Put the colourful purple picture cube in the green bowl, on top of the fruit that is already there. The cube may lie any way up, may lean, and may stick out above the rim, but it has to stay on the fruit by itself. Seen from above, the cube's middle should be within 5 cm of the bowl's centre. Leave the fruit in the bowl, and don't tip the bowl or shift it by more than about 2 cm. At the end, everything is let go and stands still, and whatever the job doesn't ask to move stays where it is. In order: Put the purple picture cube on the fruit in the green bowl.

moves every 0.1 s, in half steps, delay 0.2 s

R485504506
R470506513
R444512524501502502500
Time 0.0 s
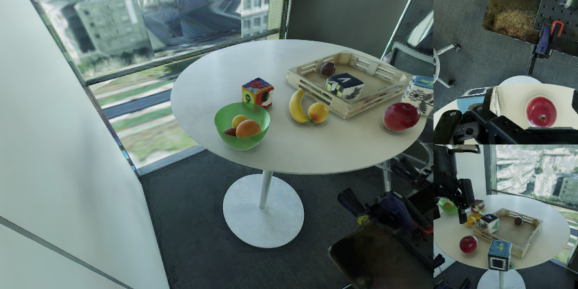C546 R645556350517598493425509435088e651461239

R423516534
R410520541500504504500
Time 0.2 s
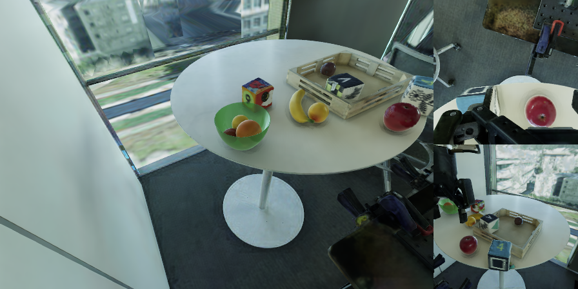C546 R644556351518598494425509434088e651460240

R406520546
R406518549500506504500
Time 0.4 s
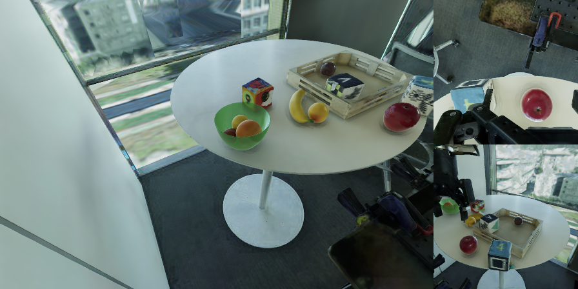C546 R638557352517598495425509434088e651459242

R405516551499506503500
R426512544499506503500
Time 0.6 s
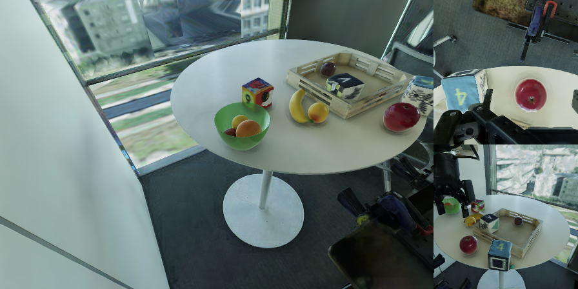C546 R632559355516599495425509434088e650458246

R426512544499506503500
R421512547498506504500
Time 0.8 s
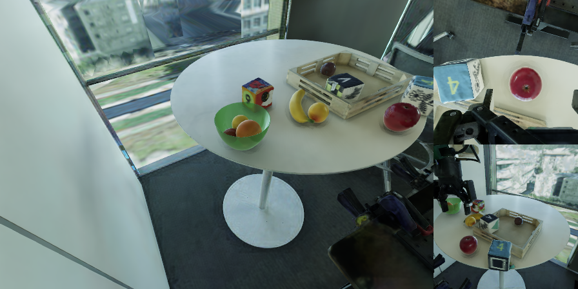C546 R627560357515599496425508435088e649456249

R411514550499506503500
R425512542
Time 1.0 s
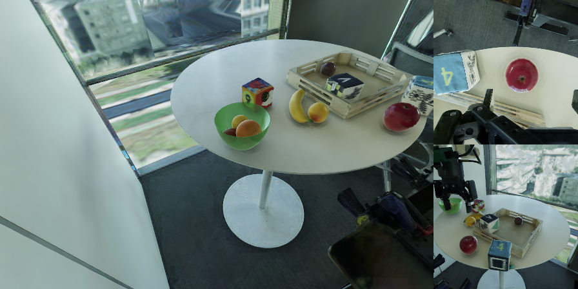C546 R621562359514599496424508435088e647455255

R421514544499504503500
R418516546498504504500
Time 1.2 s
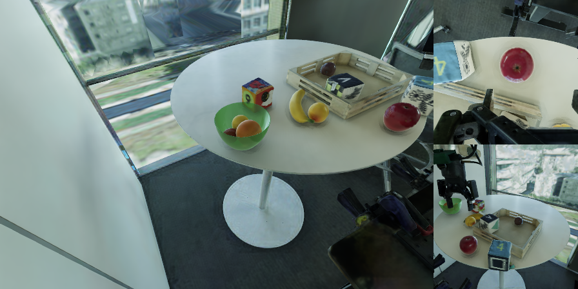C546 R615562362513599496424508435088e645454259

R410516548499506505500
R425512542499506503500
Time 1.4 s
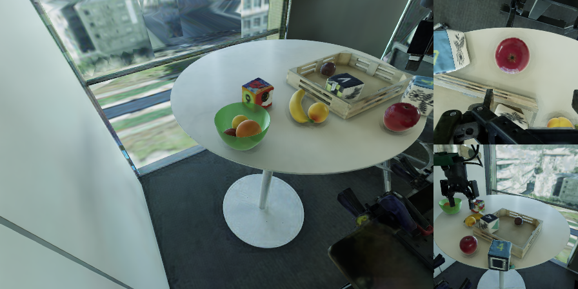C546 R610564364513599496424507435088e643453263

R421514544499506503500
R417516544499506503500
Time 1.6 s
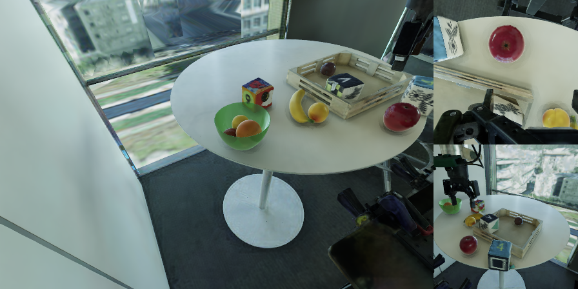C546 R604565367512599496424507435088e641452267

R407518548500506504500
R422514541499506503500
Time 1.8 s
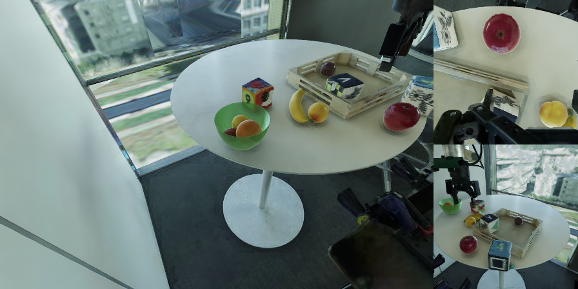C546 R599566369511599496424506436088e639452271

R420518542
R415518545499506503500
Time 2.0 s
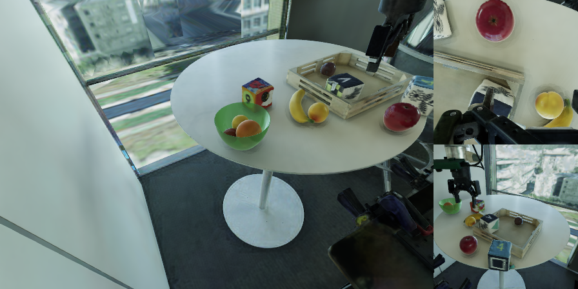C546 R594567371510599497423506436088e636452275

R407520550500506504500
R420516542500504504500
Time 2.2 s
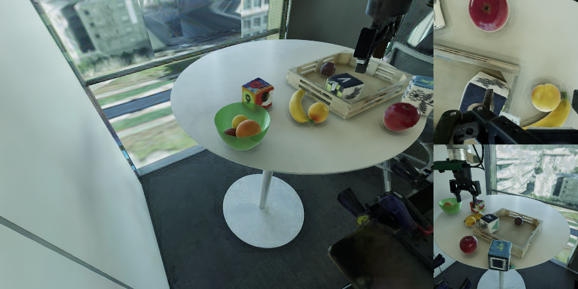C546 R589568373510599497423506436088e634452278

R419518543499504505500
R415518545499506505500
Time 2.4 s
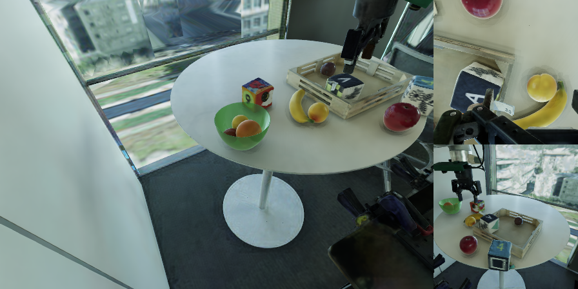C546 R583569376509600498423506437088e631453282

R406520549500506504500
R420516542499506503500
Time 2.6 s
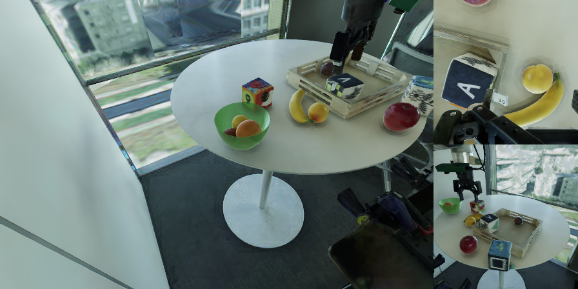C546 R578571378508600498423505437088e628454286

R418520541499506503500
R412522544499506503500
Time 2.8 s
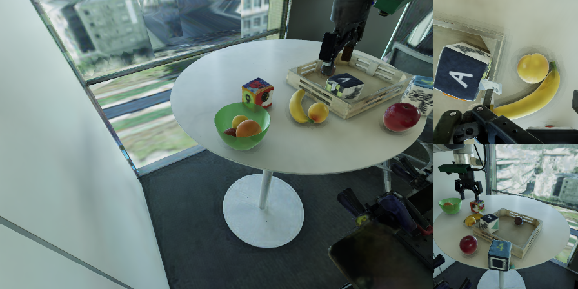C546 R573572380507600498422504437088e626455289

R406522549500506504500
R419518540500504504500
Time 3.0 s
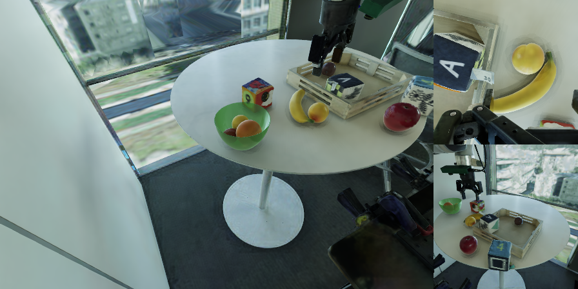C546 R568573382507600498422504437088e623456293

R416520542499504505500
R412522544499506505500
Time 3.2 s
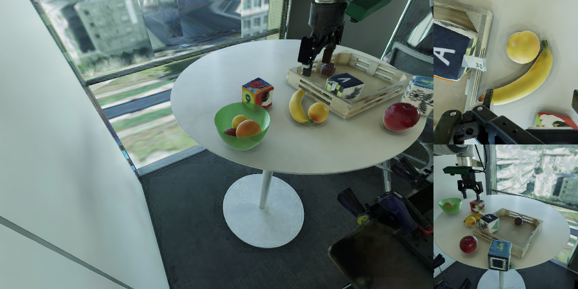C546 R562575385506600499422504438088e620457296

R404522550499506505500
R420520542500506504500
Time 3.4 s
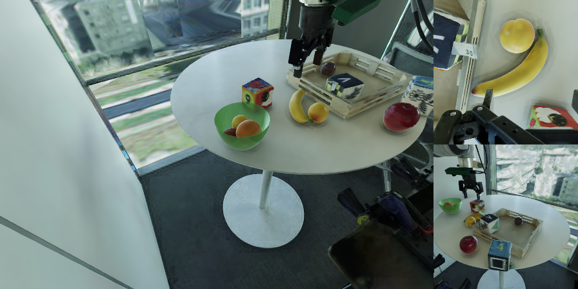C546 R557576387506600499422504437088e617459300

R416522542499506503500
R414524543500506504500
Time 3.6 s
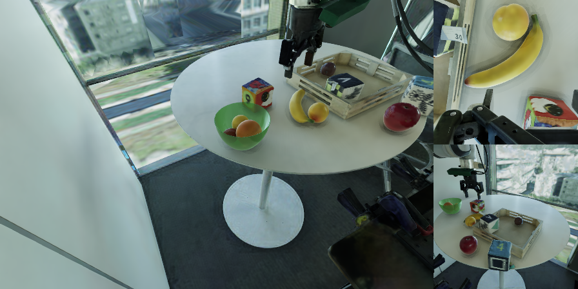C546 R551577390505600499422503438088e615461303

R405526547500506504500
R423520538499504503500
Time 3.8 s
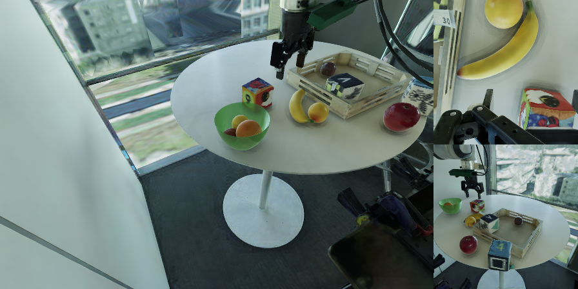C546 R546579392504600499421503438088e612464306

R426522539499504503500
R431520536
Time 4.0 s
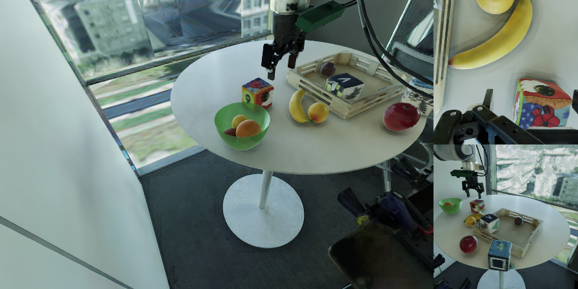C546 R541581394503600500421502439088e609466309

R433518537499506503500
R444514531498506501500
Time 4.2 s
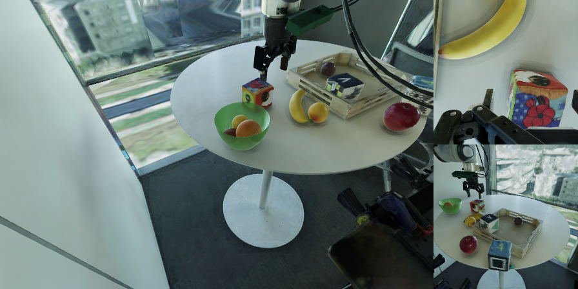C546 R536582396502600500421502438088e606469311

R451512527
R459510522
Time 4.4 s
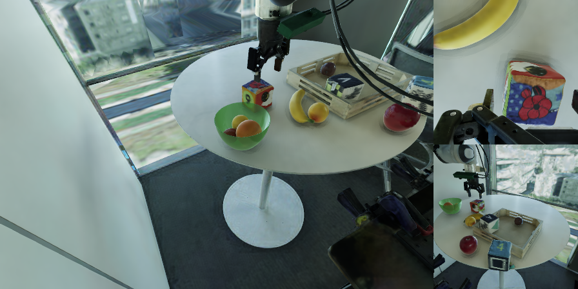C546 R532584398501600501421501439088e604471314

R465506519
R468506517
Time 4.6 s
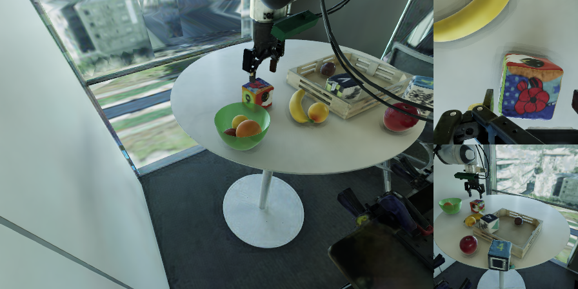C546 R529585400501600501421501439088e602473315

R471504514498504501500
R477502511
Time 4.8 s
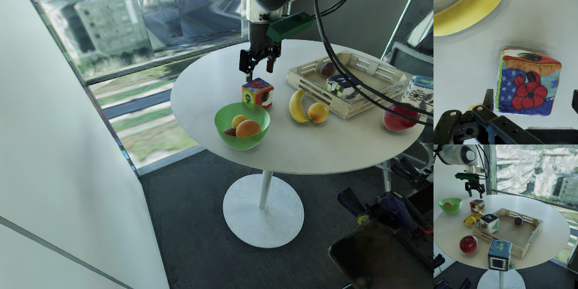C546 R527586401501600501421501439088e601475316

R478502510
R477504511
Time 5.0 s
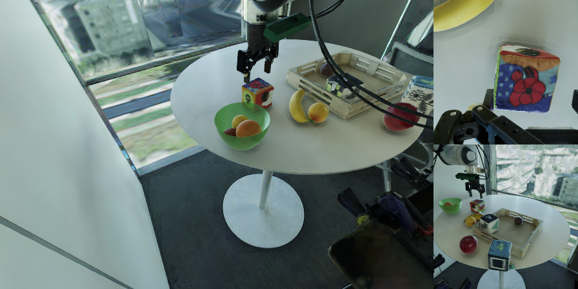C546 R525586401500600501421501439088e600476317

R477502509
R481502507
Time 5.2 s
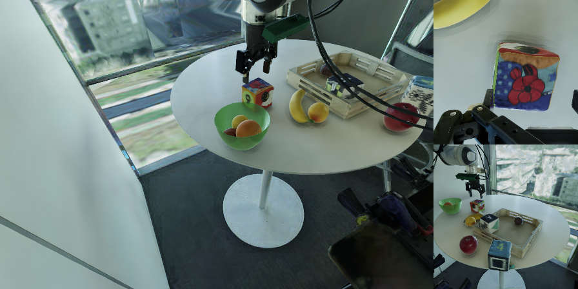C546 R525586402500600501420501439088e600477318

R487500505
R489498504
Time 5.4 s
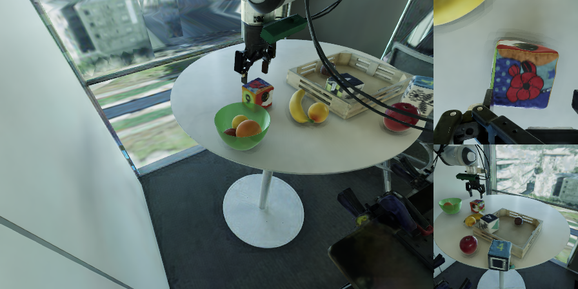C546 R524587402500600501420500439088e599477318

R493498504
R493498504
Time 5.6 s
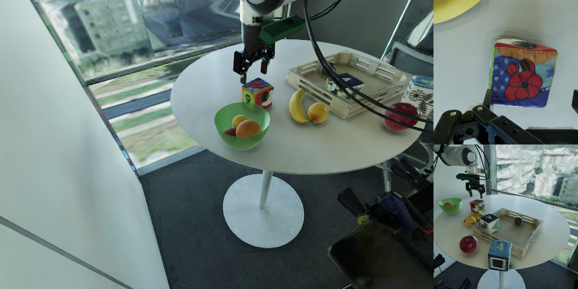C546 R523587402500600501420500440088e599478318

R494500501
hold
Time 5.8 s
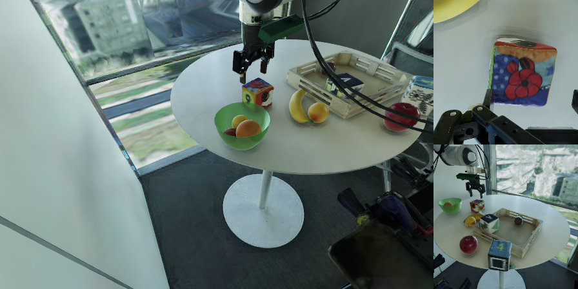C546 R523587403500600501420500440088e598478319

hold
hold
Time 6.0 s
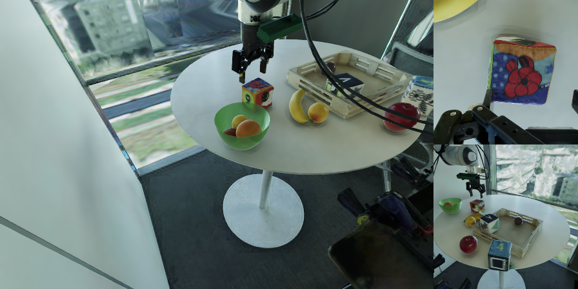C546 R522587403500600500420500441088e598479319

hold
hold
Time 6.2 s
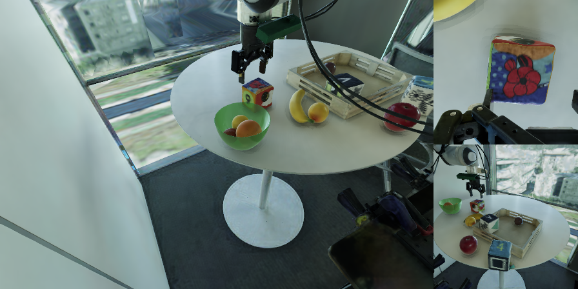C546 R522587403500600500419500441088e598479319

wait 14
R506502499500502500500
R511504498500506500500
R516508495500510500500
R520512495500512500500
R520512495500512500500
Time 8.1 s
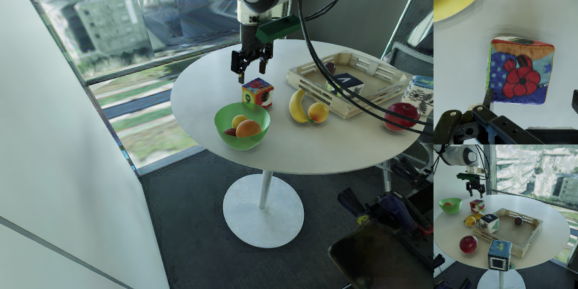C546 R522587403500600500419500441088e598479319

R519512496501512502500
R516512495503512501500
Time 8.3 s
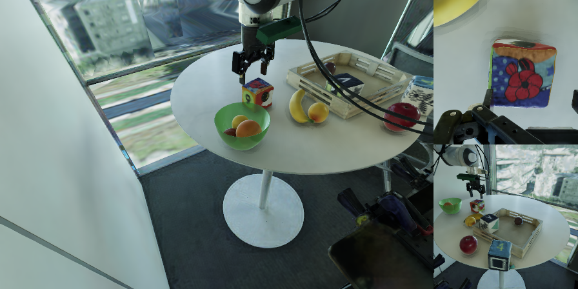C546 R523588403501600499418500443088e598479319

R514510496503512501500
R514512496503508501500
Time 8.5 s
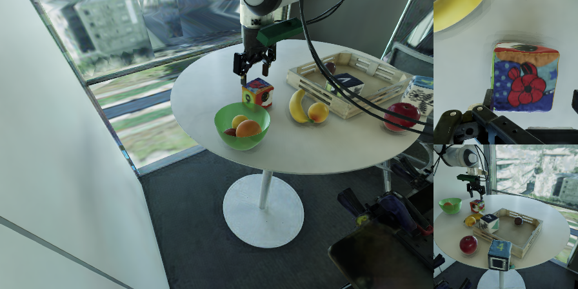C546 R524589402501600498416500445088e598479319

R512514497504506502500
R511512498
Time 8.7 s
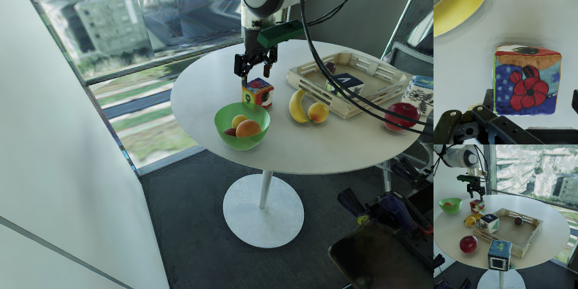C546 R525590402501600498415500447088e598479319

R508514498
R506516499
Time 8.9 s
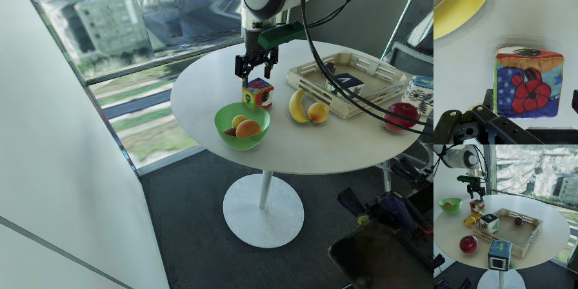C546 R525591402501600498415500448088e598479319

R504514500
R504516500
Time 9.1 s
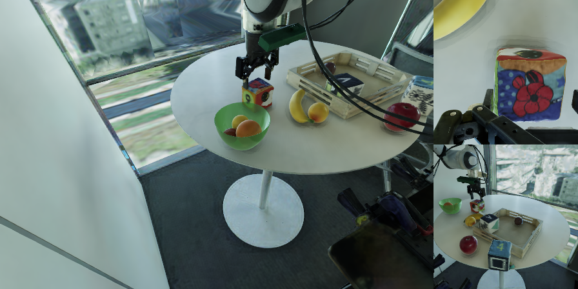C546 R526592402501600498414500448088e598479319

R503520501
R501520502
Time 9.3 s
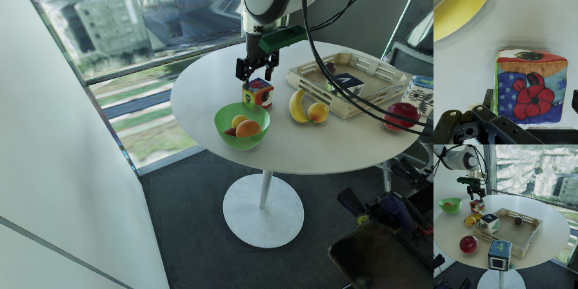C546 R526593402501600498414500448088e598479319

R502522503
R500524504
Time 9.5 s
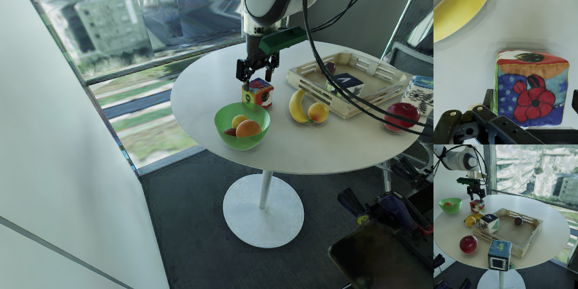C546 R526594401501600498414500448088e598479319

R499524505
R499528505
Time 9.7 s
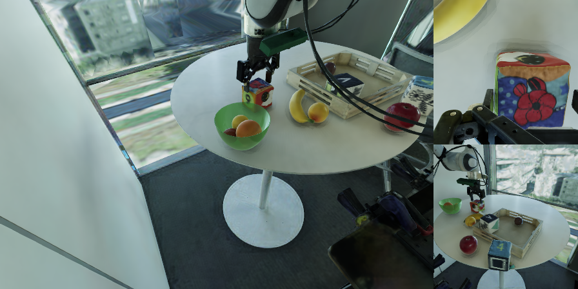C546 R527595401501600498414500448088e598479319

R497530506
R497528506
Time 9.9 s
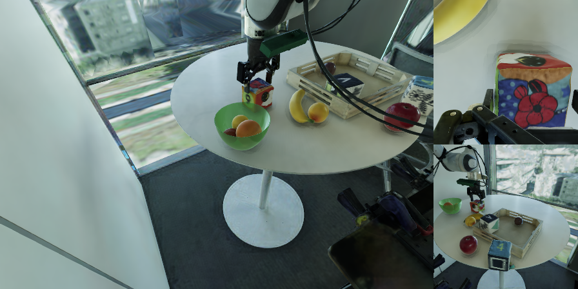C546 R527595401501600499414500448088e598479319

R498526508
R496522509
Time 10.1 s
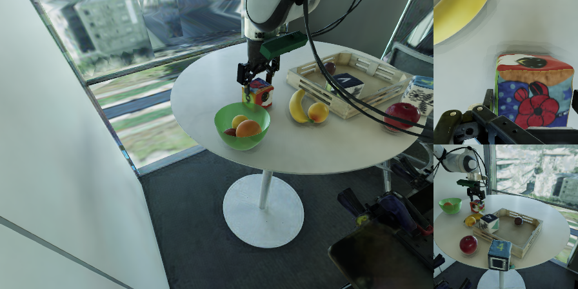C546 R527596401501600499414500448088e598480320

R496518509503502501460
R495516508503502501460
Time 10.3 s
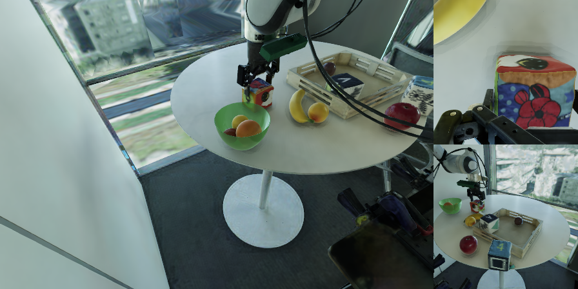C546 R527598401501600498414500448088e598480320

R496514509503502501460
R496514509504502502460
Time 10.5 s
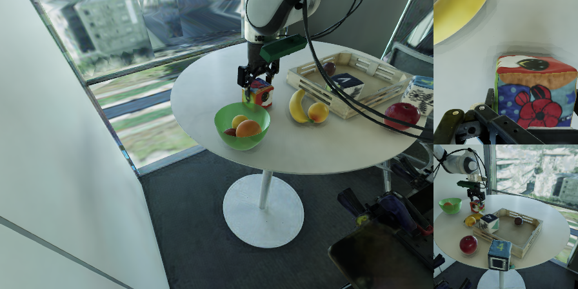C546 R527598401501600498414500448080e597480320

R495514508504502502465
R495514508503502501465
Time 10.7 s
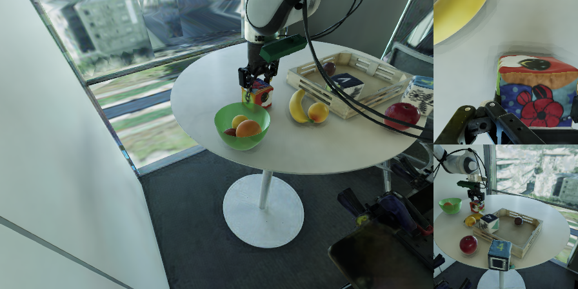C546 R527598401501600498414500448070e597480320

R497514506503502501465
R499512505
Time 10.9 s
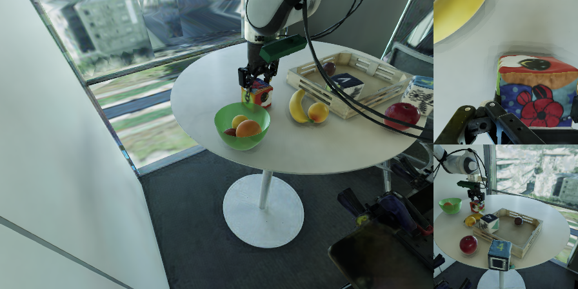C546 R527598401501600499414500449070e597480320

R499510505
R500500500
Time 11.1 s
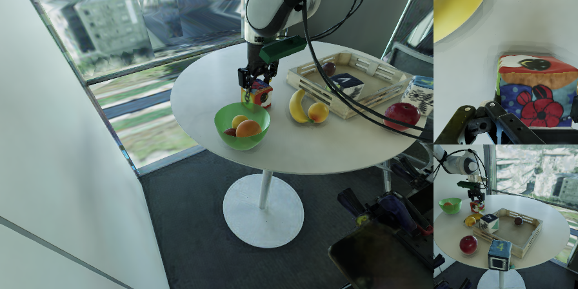C546 R526599401500600499414500449070e597481320

R500500500
hold
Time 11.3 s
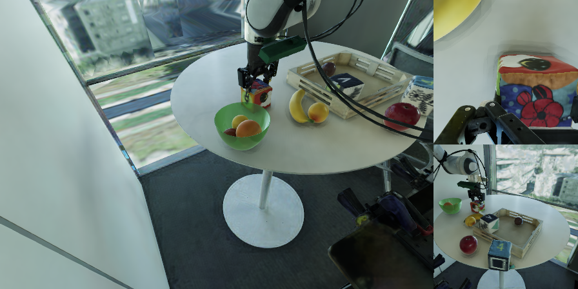C546 R526599402500600500414500450070e597481320

hold
R502486499
R502472499
R502432499
R502394499
R499356491
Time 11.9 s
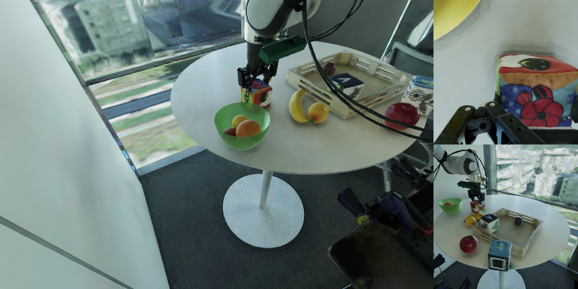C546 R526598402500600500414500450070e597481320

R499334479
R486346445
